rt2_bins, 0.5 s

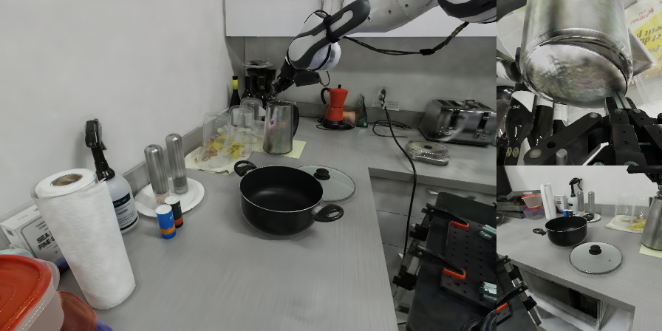R 836 -231 266, 56 -8 -83, 17 99 2, 0. Camera 254 646 492, 56 -68 -48, -77 -64 1

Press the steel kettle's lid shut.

0 128 130 117 128 128 128 255
